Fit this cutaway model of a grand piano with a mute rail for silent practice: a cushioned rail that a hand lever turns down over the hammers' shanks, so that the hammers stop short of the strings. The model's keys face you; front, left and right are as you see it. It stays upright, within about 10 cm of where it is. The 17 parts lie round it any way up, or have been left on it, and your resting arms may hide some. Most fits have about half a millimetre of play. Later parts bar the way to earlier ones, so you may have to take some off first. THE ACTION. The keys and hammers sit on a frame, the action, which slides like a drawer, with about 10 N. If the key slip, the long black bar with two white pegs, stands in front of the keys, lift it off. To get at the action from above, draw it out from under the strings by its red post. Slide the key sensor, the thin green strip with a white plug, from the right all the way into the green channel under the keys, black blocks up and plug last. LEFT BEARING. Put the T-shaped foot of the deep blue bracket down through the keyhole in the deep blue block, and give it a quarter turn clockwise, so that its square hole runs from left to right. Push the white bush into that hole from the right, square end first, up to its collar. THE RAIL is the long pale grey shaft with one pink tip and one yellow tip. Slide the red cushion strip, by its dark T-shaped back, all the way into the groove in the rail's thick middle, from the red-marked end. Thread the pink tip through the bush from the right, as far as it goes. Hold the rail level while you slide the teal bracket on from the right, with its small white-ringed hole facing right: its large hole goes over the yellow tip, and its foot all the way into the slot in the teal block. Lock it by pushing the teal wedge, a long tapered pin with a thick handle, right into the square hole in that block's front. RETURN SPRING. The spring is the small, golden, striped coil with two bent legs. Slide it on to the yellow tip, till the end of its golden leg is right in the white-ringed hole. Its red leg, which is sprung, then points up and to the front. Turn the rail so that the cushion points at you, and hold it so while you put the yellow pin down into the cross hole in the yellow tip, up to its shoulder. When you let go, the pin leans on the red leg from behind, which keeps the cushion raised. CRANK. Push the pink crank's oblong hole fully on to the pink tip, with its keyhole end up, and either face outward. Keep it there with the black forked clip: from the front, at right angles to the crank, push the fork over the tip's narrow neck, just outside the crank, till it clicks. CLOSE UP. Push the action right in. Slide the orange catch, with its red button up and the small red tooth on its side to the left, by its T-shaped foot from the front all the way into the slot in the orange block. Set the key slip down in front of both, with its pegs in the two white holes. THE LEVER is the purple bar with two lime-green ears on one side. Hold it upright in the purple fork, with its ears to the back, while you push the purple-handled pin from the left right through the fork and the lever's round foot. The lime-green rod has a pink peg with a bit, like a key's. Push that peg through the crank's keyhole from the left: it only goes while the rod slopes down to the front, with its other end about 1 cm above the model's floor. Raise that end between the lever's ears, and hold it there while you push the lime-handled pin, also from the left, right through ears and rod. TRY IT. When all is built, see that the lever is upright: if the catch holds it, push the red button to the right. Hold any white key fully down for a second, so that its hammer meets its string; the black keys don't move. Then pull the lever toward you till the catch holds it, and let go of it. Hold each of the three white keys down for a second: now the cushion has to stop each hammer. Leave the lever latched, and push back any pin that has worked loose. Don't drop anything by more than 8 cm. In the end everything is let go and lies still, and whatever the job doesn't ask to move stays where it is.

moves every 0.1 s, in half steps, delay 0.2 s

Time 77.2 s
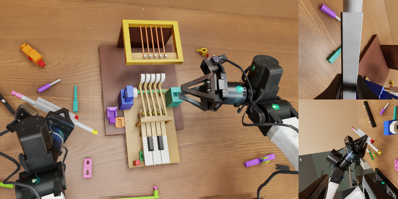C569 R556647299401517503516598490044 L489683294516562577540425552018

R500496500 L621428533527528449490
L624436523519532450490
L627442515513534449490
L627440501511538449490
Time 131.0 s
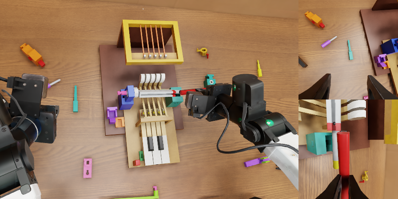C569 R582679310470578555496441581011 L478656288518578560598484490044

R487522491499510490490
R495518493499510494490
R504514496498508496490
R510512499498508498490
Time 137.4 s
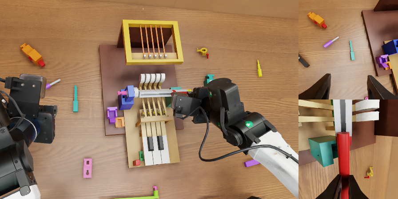C569 R575683309482580557498442581011 L477656288517578561598485491044

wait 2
R488498499
R474496497
R464494496
R460496494
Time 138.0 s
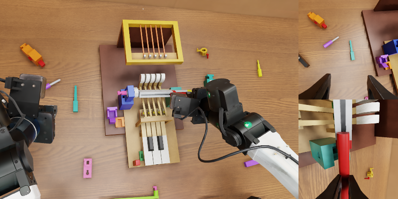C569 R573682309482580557498441581011 L477656288517578561598485491044

R462494494
R464494494
R464494494
R464494494
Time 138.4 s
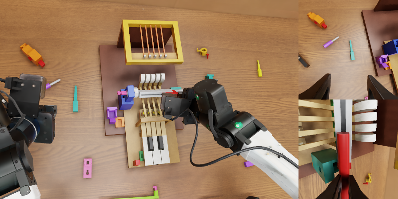C569 R567682308481580557498441581011 L477656288517578561598485491044

R462494494
R462494494
R462494494
R462494494
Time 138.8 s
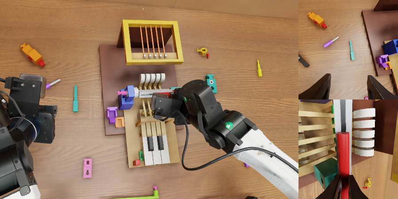C569 R559681307481580557498441581011 L477656288517578561598485491044

R462494496
R464494496
R476496498
R480496496500500502490
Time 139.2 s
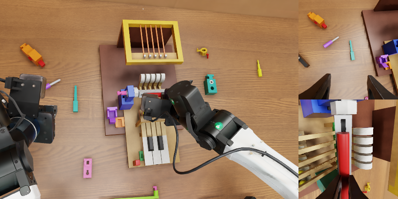C569 R553680306481580557498441581011 L477656288517578561598485491044

R484496496
R482494496500498504490
R484496496
R484496496497498506490
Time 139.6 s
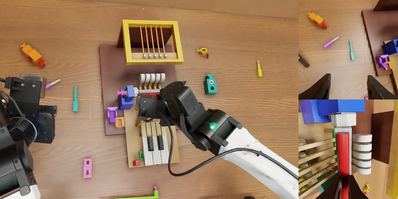C569 R551679306483580558498441581011 L477656288517578561598485491044

R484496496
R482496496497498506490
R490498497
R494500499498498504490
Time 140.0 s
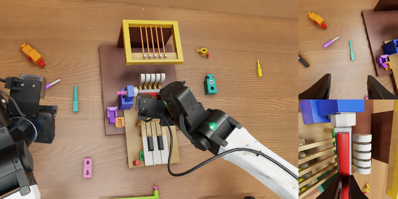C569 R551679306483580558498441581011 L477656288517578561598485491044

R500502500
R506502501498500502490
R506504501
R506504501
R506504501
R506504501
R506504501
R504504500
R502504498
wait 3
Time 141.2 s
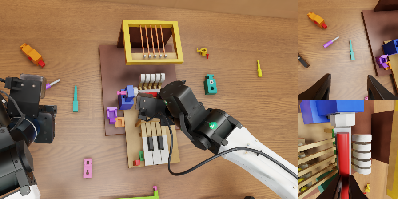C569 R551679306482580557498442581011 L477656288517578561598485491044

R502502498
R502502498
R502502496
hold
hold
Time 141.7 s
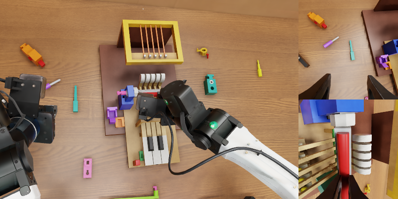C569 R551679306482580557498442581011 L477656288517578561598485491044

R502502498500500500533
R502502498500500500533
R502500498500500498522
R504496502
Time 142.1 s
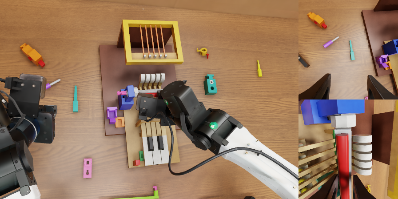C569 R551680306480580556498442582042 L477656288517578561598485491044

R506496503
R506496503
R504496502
R504496502
R513468487502504500500
R521442470504508504500
R549440471506528523500
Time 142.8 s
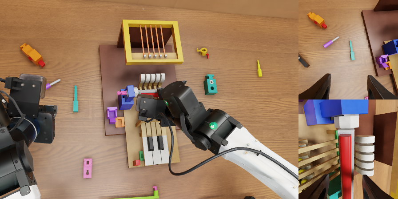C569 R551680305481581556498443582043 L477656288517578561598485491044

R571452475508548541500
R591494479503562551500
R598518486500570554500
R593536494498572558500
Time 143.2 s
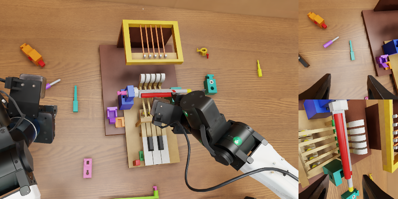C569 R560672300479577561515441579043 L477656288517578561598485491044

R589544499498572560500
R585560517500570562500
R582574527500568562500
R581588537498560560500
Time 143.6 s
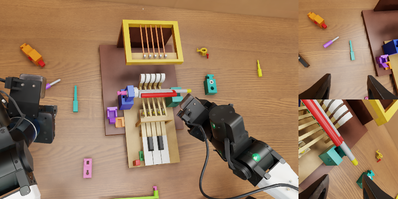C569 R576676300482568571558449563043 L477656288517578561598485491044

R578596538498554558500
R585602531498548556500
R591606515496546554500
R594600506498542554500
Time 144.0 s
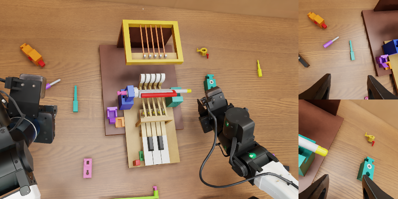C569 R593688309489555583591472530043 L477656288517578561598485491044

R590594503501540552500
R557584512496524538500
R522576522491510525500
R497552528492502515500
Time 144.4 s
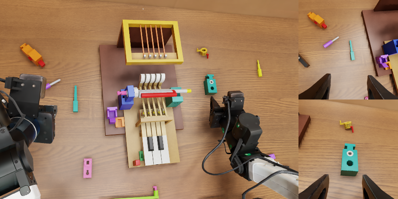C569 R608699313497548588599491508043 L477656288517578561598485491044

R492532535497500510500
R493506533503498508500
R494500523503498506500
R497500514501498506500
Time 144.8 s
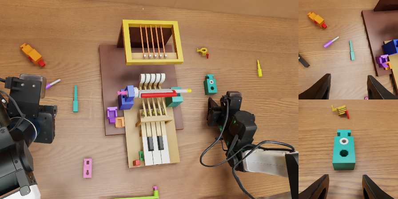C569 R610708316497551586600498505043 L477656288517578561598485491044

R497500514
R497500514
R497500514
R497498510
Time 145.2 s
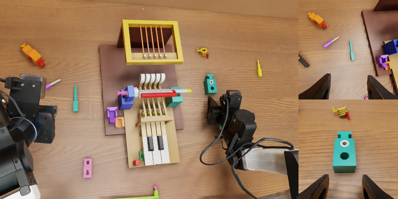C569 R609708316496551586600499505043 L477656288517578561598485491044

R497500506
hold
hold
hold
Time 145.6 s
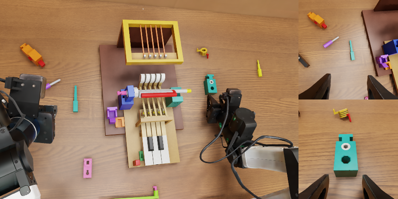C569 R609708318495551586600501506043 L477656288517578561598485491044

hold
hold
R501502508500500500525
R501506514500500500525
R500510518502500500512
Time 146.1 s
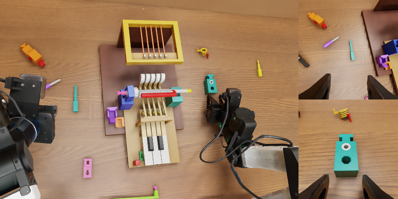C569 R609708318495551586600501506049 L477656288517578561598485491044

R498512518
R500514516
R500512516
R500510518
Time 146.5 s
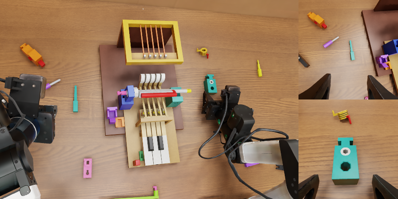C569 R609710321495550587600501505067 L477656288517578561598485491044

R498510518
R500510518
R500510518
R500512518
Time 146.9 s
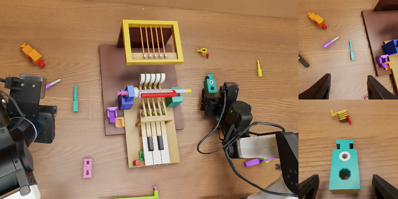C569 R609711324495550587600501505067 L477656288517578561598485491044

R498512516
R499510510
R500504504
hold
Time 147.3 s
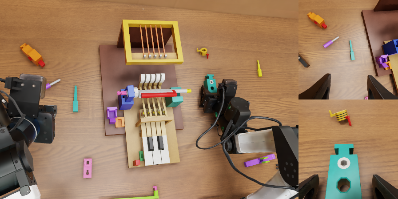C569 R609713328495550587600502505067 L477656288517578561598485491044

hold
hold
R500502498500498498460
R500502498500498498460
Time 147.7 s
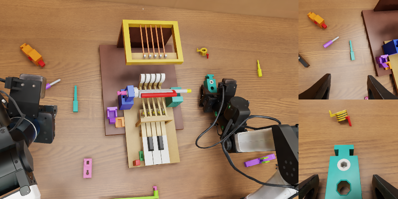C569 R609713328495550587600502505067 L477656288517578561598485491044

R500502498500498498460
R500504498500500498466
R500504498500500498466
R500504496498500498466
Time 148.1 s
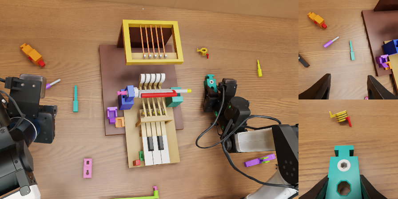C569 R609713328494549587600502505034 L477656288517578561598485491044

R500504496
R500504496
R500504496
R498502496
R498502496
R500502496
R500502496
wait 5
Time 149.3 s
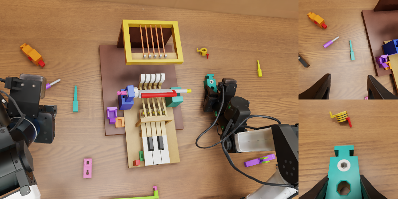C569 R609713328494549587600501506034 L477656288517578561598485491044

hold
R497474506493502507490 L510534503500498504505
R495444514486502515490 L522568504499496508505
R485430529474508536490 L532600503495492510500
R475424548466516553490 L531612507495486512500
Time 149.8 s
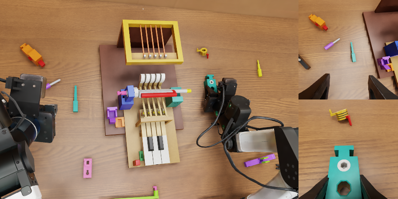C569 R609712327495557582600501505034 L479660289516576563599488490049

R470416553467526567490 L530614505497480512500
R467410549468532573490 L530616499499478512500
R466418541466540573490 L529614489503474510500
R466428539464544571490 L528612481505472509500
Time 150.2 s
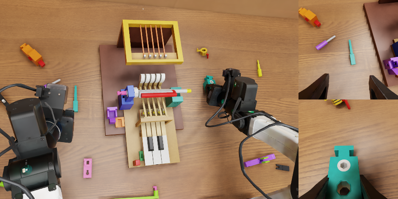C569 R607709326488580559597522490034 L486678292510575565599494492049

R466438533461548566490 L520610478505472507500
R469456523455550564490 L512606483505474507500
R470460513450554559490 L498588498500478504500
R471456511448556557490 L491576509494482503500
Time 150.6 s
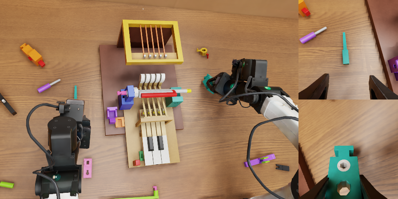C569 R604702326477589540584539463034 L493694291504570571600498497049

R469452509450558553490 L488550519494486503500
R469454507449560549490 L492540517494492501500
R470464501445562545490 L495524510496494502500
R472472501441562542490 L496510504
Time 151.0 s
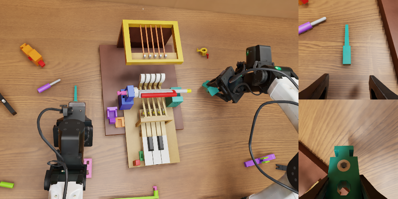C569 R601698321464592515561536429034 L492704293498570571600499504049

R466478498440564538490 L496502504
R460482498440564536490 L496500504
R443480504457550528490 L496500504
R432480513474538519490 L498500504
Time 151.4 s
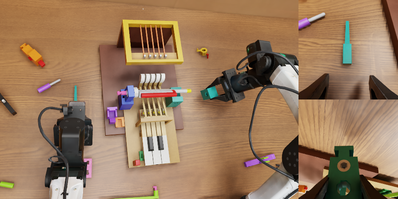C569 R597696314450586492529508405034 L492706294498571570600499504049

R436478517489524513490 L498500504
R438480518497514512490
R458482520501510510490 L500498504
R474482519503510508490 L502496504
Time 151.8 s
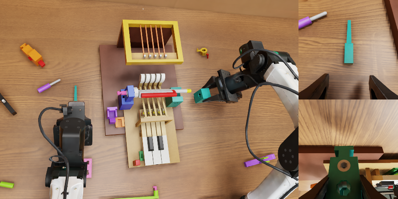C569 R591695313445583488516497401034 L492707294496571570600499506049

R482484520505508507490 L502496504
R484484518505506507490 L502496504
R484484516505504507490 L500496504
R484484518505504507490 L500496504
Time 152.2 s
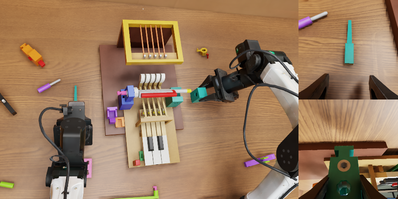C569 R589695313444582488513495401034 L492707294496571570600500506049

R486484517505504507490 L500496504
R491486513506502505490 L500496502
R495488512 L500498502
R497490508
